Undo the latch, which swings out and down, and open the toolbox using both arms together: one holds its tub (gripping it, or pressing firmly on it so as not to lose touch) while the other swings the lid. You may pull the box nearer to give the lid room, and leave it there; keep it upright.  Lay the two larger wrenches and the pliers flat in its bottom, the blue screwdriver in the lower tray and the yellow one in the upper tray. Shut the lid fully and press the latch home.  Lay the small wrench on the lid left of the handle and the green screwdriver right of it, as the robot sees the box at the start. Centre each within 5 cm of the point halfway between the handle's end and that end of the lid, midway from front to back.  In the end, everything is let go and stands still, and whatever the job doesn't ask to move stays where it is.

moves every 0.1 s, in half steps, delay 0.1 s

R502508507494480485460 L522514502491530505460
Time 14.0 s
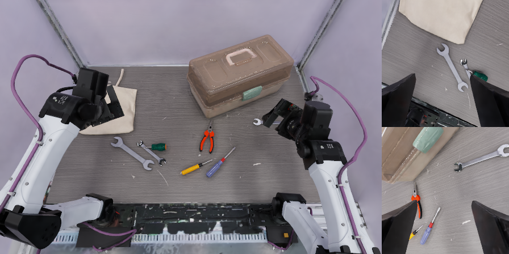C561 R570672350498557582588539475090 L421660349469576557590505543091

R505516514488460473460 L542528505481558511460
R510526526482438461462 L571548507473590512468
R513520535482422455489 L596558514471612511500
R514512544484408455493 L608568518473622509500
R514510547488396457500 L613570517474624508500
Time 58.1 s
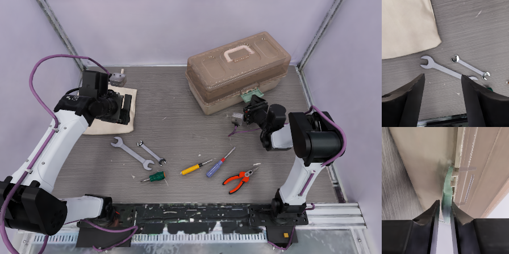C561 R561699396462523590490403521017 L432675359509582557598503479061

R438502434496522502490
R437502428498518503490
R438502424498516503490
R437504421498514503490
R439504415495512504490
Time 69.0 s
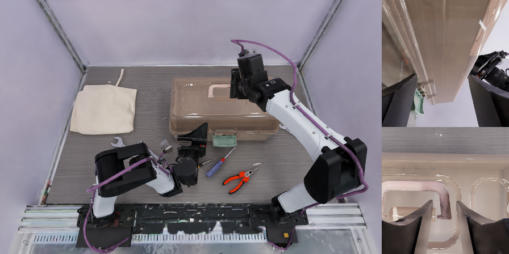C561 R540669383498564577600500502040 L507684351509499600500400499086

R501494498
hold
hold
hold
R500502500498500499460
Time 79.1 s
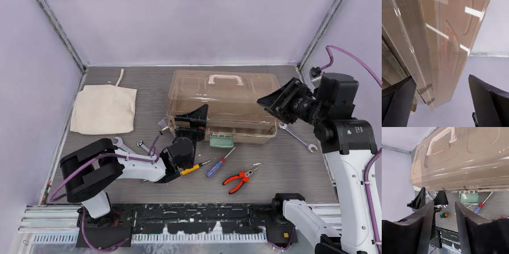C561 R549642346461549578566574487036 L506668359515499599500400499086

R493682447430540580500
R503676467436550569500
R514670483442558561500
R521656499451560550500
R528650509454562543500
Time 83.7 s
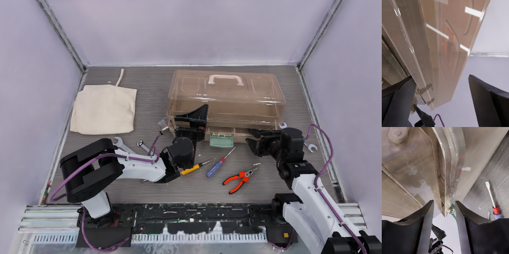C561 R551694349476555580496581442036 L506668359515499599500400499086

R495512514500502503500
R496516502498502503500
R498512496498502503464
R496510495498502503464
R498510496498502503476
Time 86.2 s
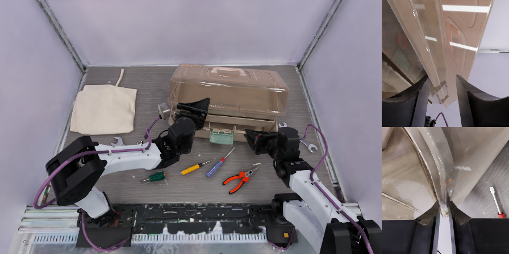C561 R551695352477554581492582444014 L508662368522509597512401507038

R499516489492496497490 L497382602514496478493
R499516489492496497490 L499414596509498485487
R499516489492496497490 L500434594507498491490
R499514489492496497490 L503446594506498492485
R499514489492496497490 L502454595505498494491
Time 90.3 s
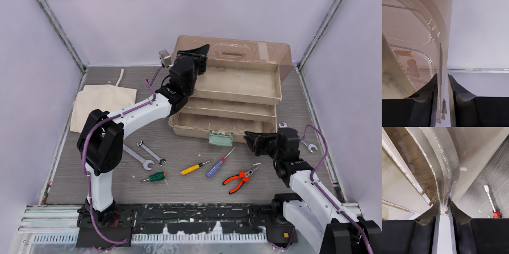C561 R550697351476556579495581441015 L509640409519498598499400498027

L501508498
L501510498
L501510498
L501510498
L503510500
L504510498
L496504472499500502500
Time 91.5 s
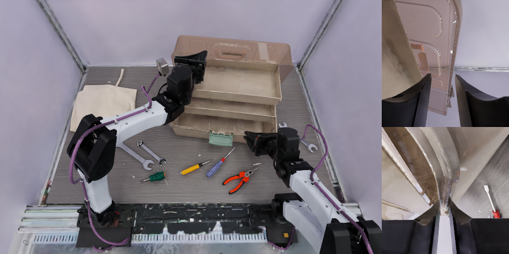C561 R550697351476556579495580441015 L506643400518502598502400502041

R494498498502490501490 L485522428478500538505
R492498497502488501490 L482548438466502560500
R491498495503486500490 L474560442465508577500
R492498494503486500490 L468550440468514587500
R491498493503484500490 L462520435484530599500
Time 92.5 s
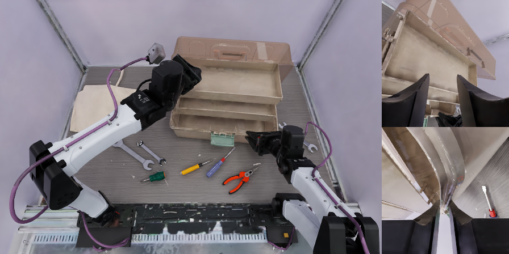C561 R552697351471557577499580440016 L496639379524526594574432499046

R491498495502492501490 L408558514511510630500
R490498497502492501490 L400572524505500628500
R488498496502492501490 L425576541504496592500
R490498497503494502490 L456580557505496559500
R490498497504494501490 L486594560501498531500
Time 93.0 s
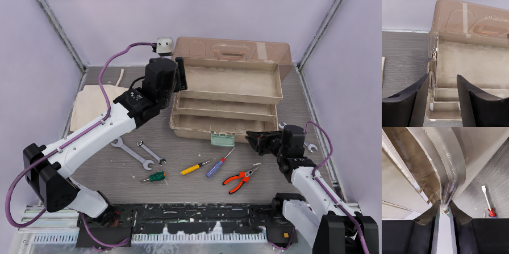C561 R552697351470557576499580440016 L483643382513529595599488490046

R488500496504494501490 L505596559500500513500
R490500497503494502490 L509582547501500506500
R491500495503494502490 L511566539
R491500495503494502490 L509548525502502501500
R491500495502494501490 L506540515498502503500
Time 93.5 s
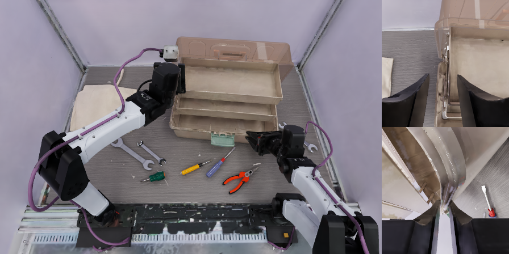C561 R552697351470557576499580440016 L481657390508532594600498492046

R491500495502494501490 L505534509
R491500495502494501490 L505530506
R491500495502494501490 L505528506
R491500495502494501490 L505530506
R492500497 L505530506
R492500497 L505528506
R491500495 L505528506
R491500495 L502520504
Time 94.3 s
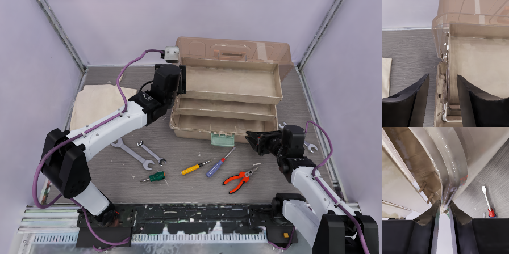C561 R552697351470557577500580440016 L481660391508533594600499492046

R492500497 L500510503
R492500497 L500504500
R492500497 L498504499
R492500494 L500504497
R494500495 L500504497
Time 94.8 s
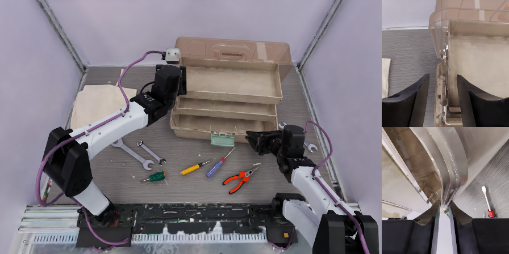C561 R552697351470557577501581441016 L482661392509532594600499491046

R494500495 L500504497
R492500494 L498504499
R492500494 L500504497
R494500495 L500504497
R494500495 L498504499
R494500495 L498504499
R492500494 L498504499
R494500495 L500504497
R494500495 L498504499
R494500495 L498504499
R494500495 L498504499
R494500495 L498504499
R494500495
R494500495
R494500495 L500504497499500502460
R494500495 L498504499499500502460
R494500495 L498504499499500502466
R494500495 L489504501499496504500
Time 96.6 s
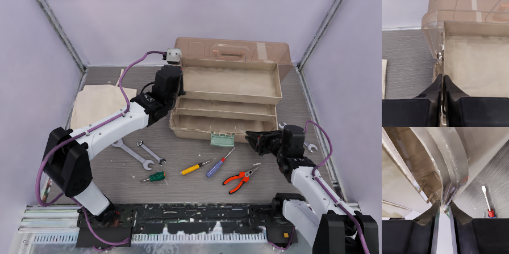C561 R551697351469556577501581441016 L483661391511532594599497489004

R494500495 L486504502499494504500
R495500496 L486504502499494504500
R495500496 L486504502499494504500
R495500496 L486504502499494504499
R495500496 L486504502499494504499
R495500496 L484504501499494504499
R495500496 L483504502501492506499
R495500496 L500498520499500504499
R495500496 L515494539498508506499
R495500496 L515486562498506506499
R495500496 L515482582498506506499
R495500496 L515486588499506504499
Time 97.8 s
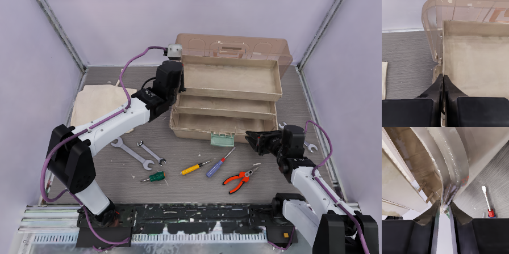C561 R551697351469556577501581441016 L484659396511533594599498489003

R495500496 L515494588499506504499
R495500496 L516502583498506506499
R495500496 L516508583498506506499
R495500496 L516516583498506506499
R495500496 L516520581498506506499
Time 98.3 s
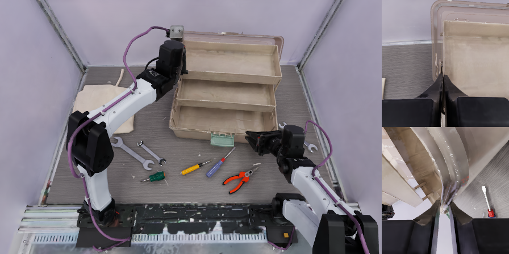C561 R551697351469556577501581441016 L485655412511532594599497490002

R495500496 L517526576499506507499
L519530570499508507499
L525524552499508507499
R505500504499506502490 L532512537501510506499
R509500507499510502490 L541498522502514504499
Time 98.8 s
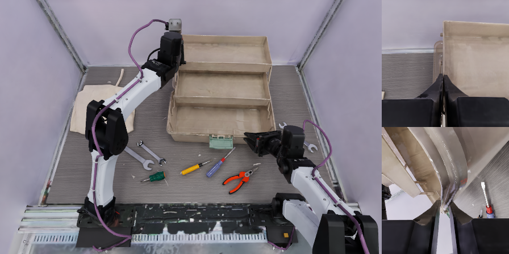C561 R549697349465556575503581442016 L482663429505533594600498495003

R511500509497510500490 L547492514502516501499
R511500509498510499490 L549498525504516501499
R511500509498510499490 L547504531506514499499
R512500507498510499490 L543502526507514498499
R512502507498510499490 L538500522508512496498
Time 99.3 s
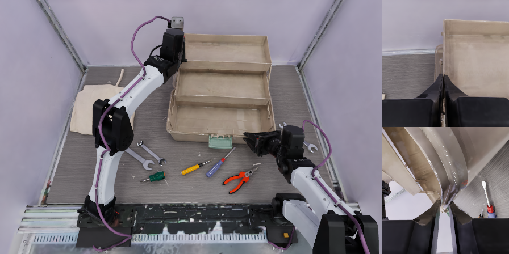C561 R549696349464556575502581441016 L483663432505535594600501494003

R512502507500508497490 L536500515508510496498
R512502507500508497490 L536502515508510496498
R512502507500508497490 L536502515508510496498
R512502507500508497490 L535500514508510496498
R512502507500508497490 L535500514506512495498
R512502507500508497490 L535502514506512495498
R512502507500508497490 L535500514506512495498
R512502507500510497490 L537502514508510496498
R512502507500510497490 L537502514508512496498
R512502507500510497490 L537500514508510496498
R512500507500508497490 L535502514508510496498
R512500507500508497521 L529498512508512496534
R514500508500510497521 L520494510509512495534
R515498509501510498519 L515492507511512493529
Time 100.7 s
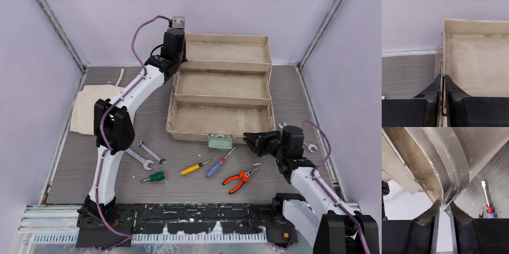C561 R548697349463556574505581441025 L483664433506535594600502493020

R527494521500520500500 L512486497509512492500
R533492500494520501500 L509478485501512496500
R532492475489516501500 L506472476493510499500
R535482464490516503500 L504456472492508501500
R534474463492514501500 L502440468493508502500
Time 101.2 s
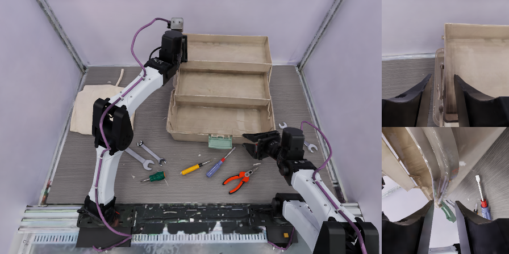C561 R548697345462557573507580440036 L483664434507532595600500492036

R533476465491508498506 L493422464498508499500
R533476465491502493506 L484406462504510495500
R541466474495492481505 L464394459509512492500
R543454480500482467500 L447386464514514488500
R548450487503470457500 L432392444515506481510
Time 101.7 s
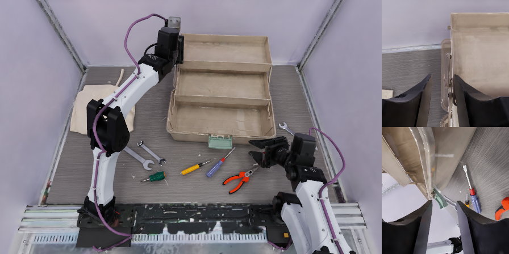C561 R553694337463561570512578438041 L478663429508540591599503490037

R552454485502460451500 L408400429510494477510
R562460485499448446500 L385434390493468469507
R569462483500440442500 L376468363475448463500
R584460489502426433500 L379500345465432463500
R596464494502416428500 L385530335459426468500
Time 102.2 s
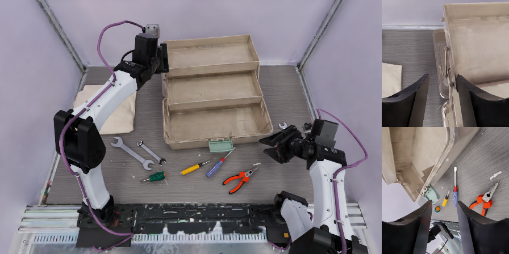C561 R562687335463571559550569448042 L463662411506550586600491499047

R611476510502412423500 L395556332456426476500
R626488524501414417500 L403582325449432484500
R632506539499416416500 L408608319443436489500
R638514551501416414500 L409636308432440493500
R635520564506412424500 L407662291418442495500
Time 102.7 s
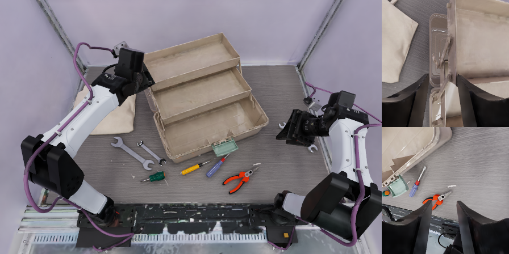C561 R579684340467584542591541490042 L449664388489561579588470536048

R631524569508408431500 L403688270403442498500
R618528569510410445500 L402716249387442498500
R611530566511416453500 L400736227374442499500
R606538562514424460500 L409754242374458506500
R605544561514432465500 L422766255375474514500
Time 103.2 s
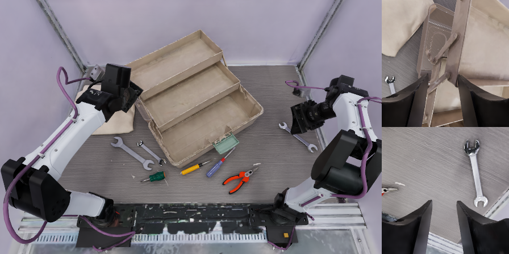C561 R596692353472591530588512546042 L441668377484566574561448560049

R594550552515454471500 L421760256371486526500
R582552548514472475500 L413752250362498540507
R558530527508492483500 L412748249355504549500
R539514508500506490500 L410748248354508551500
R529506495494512495500 L408746246353510553500
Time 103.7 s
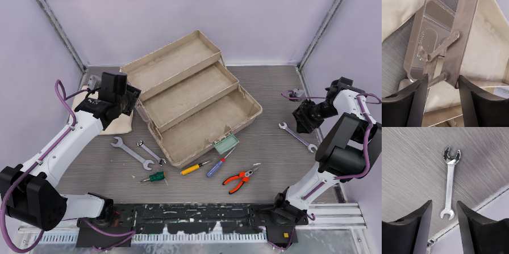C561 R606702360472592529571500571042 L442669377489563577547435560050

R526504490492514497500 L408746246353510553500
R526504490492514497500 L408746246353510553500
R526504490492516497500 L408746246353510553500
R525502491492516497500 L408746246353510553500
R525504491492516497500 L408746246353510553500
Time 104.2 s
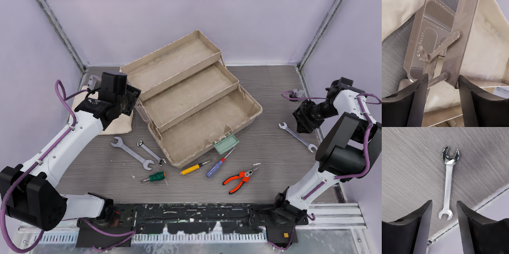C561 R606702360472592529570499571042 L442669377489563577547435560050

R522502492494514495500 L408746246353510553500
R516500495495512496500 L408746246353510553500
R510494500498508496500 L408746246353510553500
R506494502 L408746246353510553500
R504494505 L408746246353510553500
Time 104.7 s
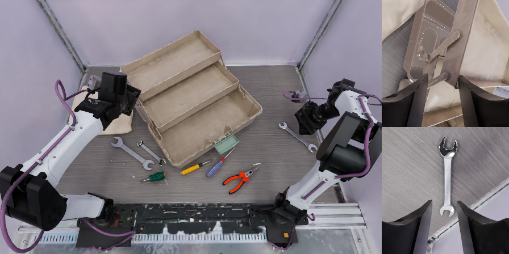C561 R609704359475593527575501567042 L442669377489563577547435560050

R502494507 L408746246353510553500
R501494506 L408746246353510553500
R499496504 L408746246353510553500
L408746246353510553500
L408746246353510553500
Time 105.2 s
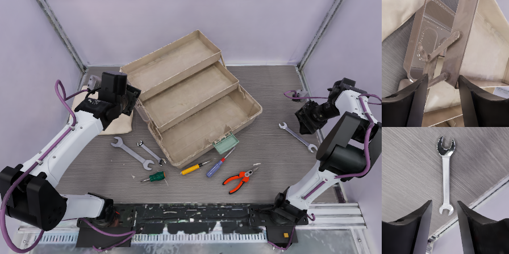C561 R609703359476593527575500566042 L442669377489563577547435560050

L434660317394508539509
L459572387433504524500
L480532444466502511500
L502498501499500502500
L502506507
L501508506
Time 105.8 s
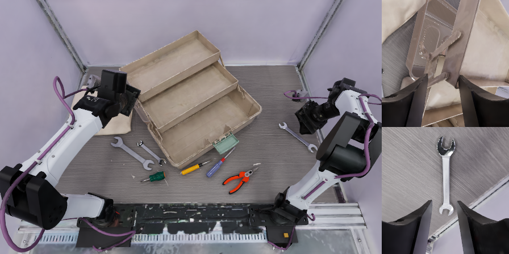C561 R609703359476593527575500566042 L442669376489566575547438562051

L495492496
L489476489494496505500
L487456485494496505500
L488436483495496506500
L490442487499496504500
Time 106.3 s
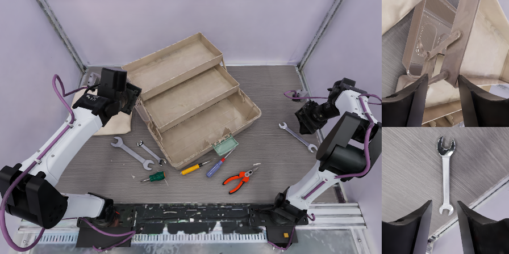C561 R609703359476593527575500566042 L443667376490567574548438562050

L495452496
L502462504506498499500
L505462509510500497500
L508456516514500495500
L510454520516500495500
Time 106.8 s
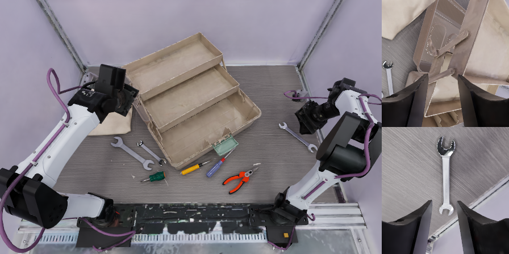C561 R609703359476593527575500566042 L441666372486571569549444567049

L510456520515500494500
L508466516514500495500
L506478512511500496500
L507488508507500498500
L504492505
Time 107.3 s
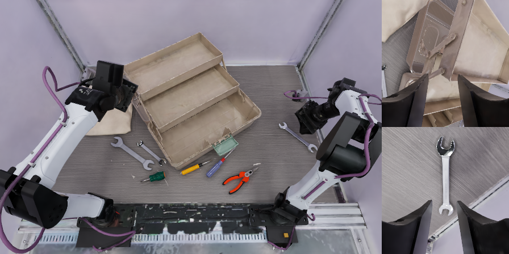C561 R609703359476593527575500566042 L441661374487567573548440564049

L502496501
hold
hold
hold
hold
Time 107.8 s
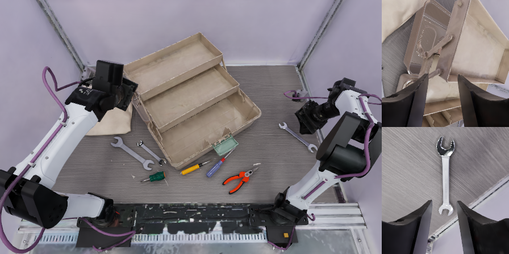C561 R609703359476593527575500566042 L441660375487566574548439563049

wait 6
L501504498
L501504498
L501504498
L501504498
L501504498
L500504497
L498504499
L489496507499506527507
L479486514501512554500
L475468526503512584500
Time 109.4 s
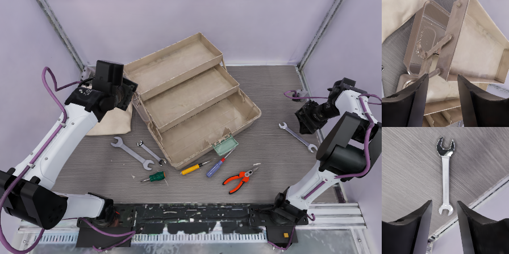C561 R609703359476593528575500566042 L441660375486565575550440562048

L472454536506510603514
L480456535506506606500
L485462529506502603496
L491466528505496595487
L495464532506490591490
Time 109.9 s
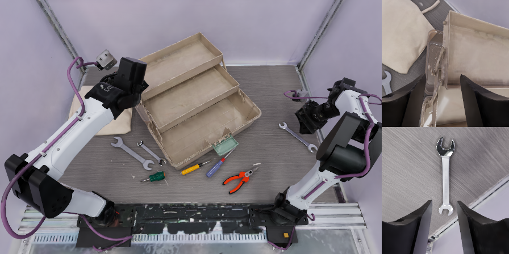C561 R609703359476593528575500566042 L442655378462548579580473554052

L498488544508494562500
L502514552507500536500
L494534551506502515500
L488552544502502507500
L482558542
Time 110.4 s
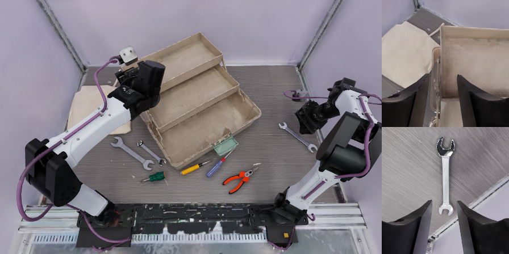C561 R609703359476593528575500566042 L444656384452532581585495553047

L482556539496502505500
L488544526495502504500
L491536515492502504500
L495526509490504503500
L497524508490504503500
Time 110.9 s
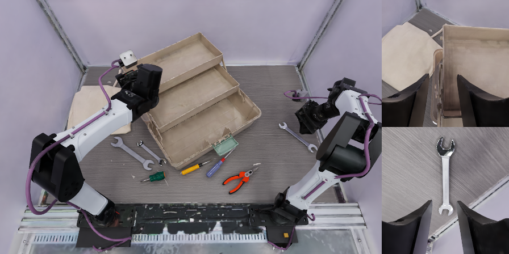C561 R609703359476593528575500566042 L441662388449531580584496554047

L498524509490504503500
L497524508492502504500
L497524508492502504500
L497524508492502504500
L497522508493502502500
L498516506494502501500
L500508503
hold
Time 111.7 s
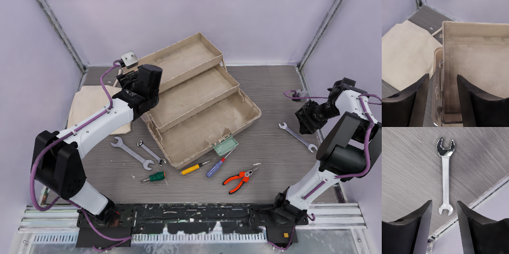C561 R609703359476593528575500566042 L441665389450533580584499554047

hold
hold
L501500498500502500460
L503500500500502500460
L501502498499500502465
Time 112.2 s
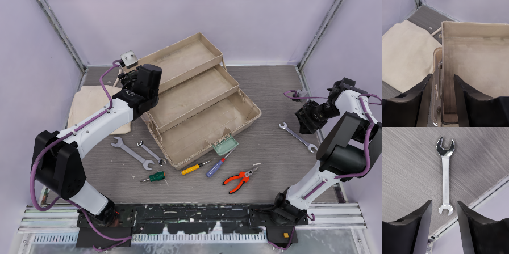C561 R609703359476593528575500566042 L441665389450533580585499553021

L500502497499500502495
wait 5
L498500499
L497500498
L518498516500506500499
L538494532500514500499
L555494550500520500499
L571492565500524500499
L582492571501530498498
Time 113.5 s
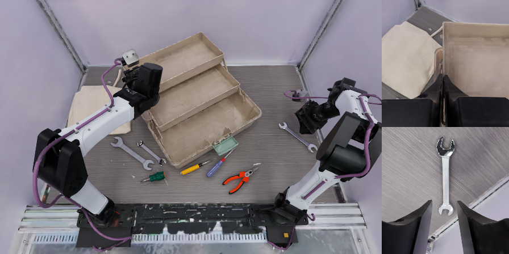C561 R609703359476593528575500566042 L442665391450533580585500553003

L586492572501532498498
L590490570501536498498
L593490572503538500498
L596490572503540500498
L596490572503542500498
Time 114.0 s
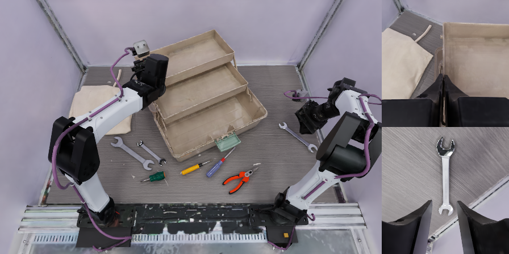C561 R609703359476593528575500566042 L450665403459533585590500544003

L598490573501544498498
L599490572501544498498
L599492572501546498498
L600492570500548500498
L598492569500550500498
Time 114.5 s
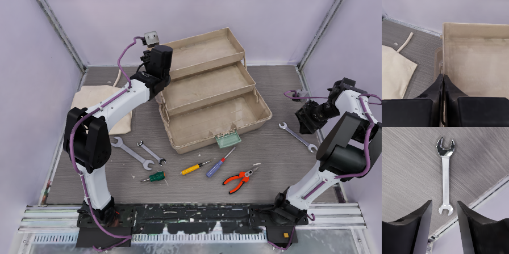C561 R609703359476593528575500566042 L458664415470533589595500532003

L601494569500550500498
L591492556500546500498
L582492548500540500498
L575492538500538500498
L574492535500538500498
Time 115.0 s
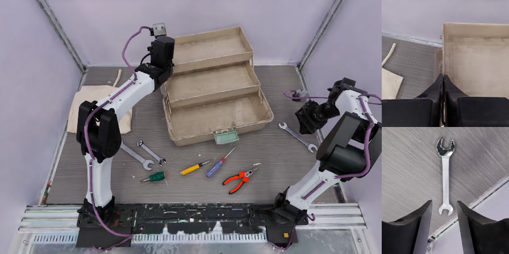C561 R609703359476593528575500566042 L465664426481533593598500520003

L573492534500538500498
L571492535500536500498
L571494535500538500498
L571494532500538500498
L561492522500532500498
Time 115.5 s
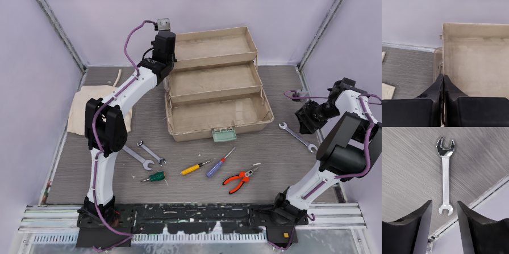C561 R609703359476593528575500566042 L469664433489533594599500512003

L553490513503526500498
L546490506502522501498
L544490502502522501498
L546490503502522501498
L546488503502522501498
L544488502502522501499
L544490502502522501499
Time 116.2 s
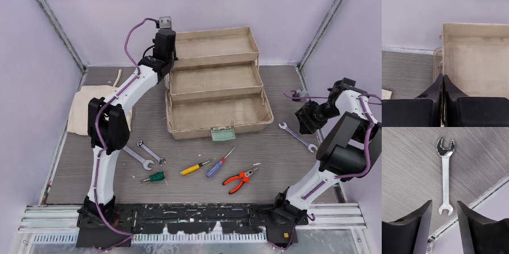C561 R609703359476593528575500566042 L471664435492533594600499508003

L543490500503520500499
L540490498503518500499
L537490498503518500498
L535490497501516498498
L531490496501514498498
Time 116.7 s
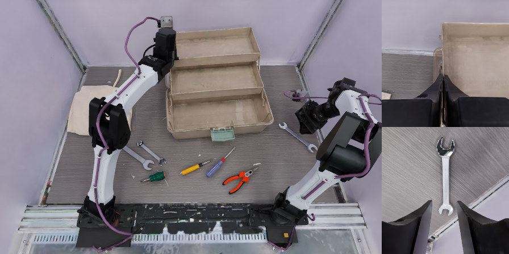C561 R609703359476593528575500566042 L472664436496533594600500505003

L525490497502508497498
L518492496
L511492496
L505492496
L504492498
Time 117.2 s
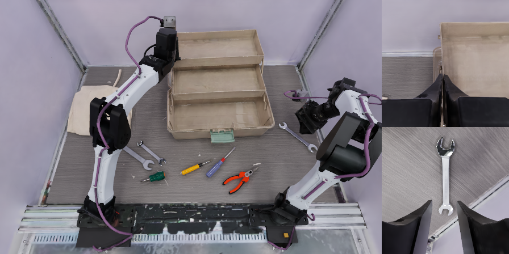C561 R609703359476593528575500566042 L475664436501534594600500499003

L502492497
L502492497
L502492497501498498538
L502492497501498498538
L498492499502496497532
L468498505501484496500
L464498507499484494500
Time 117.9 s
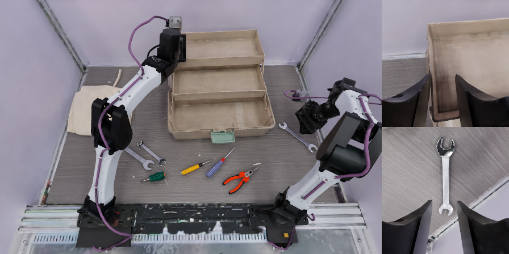C561 R609703359476593528575500566042 L481664434507533594600502492041

L467498507501484496500
L464488500497484498500
L462478496494486501500
L465464493494488501500
L465448493499488502500
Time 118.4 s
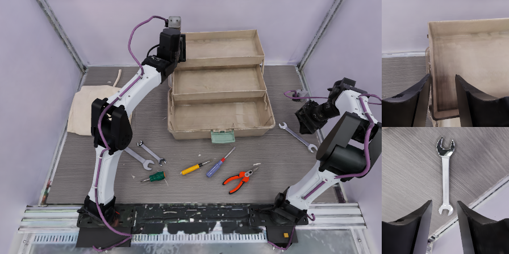C561 R609703359476593528575500566042 L480663434506534594600500494041

L461444488500488503500
L455446483500488503500
L438444482503490502500
L419432483508492499500
L398428484511494499500
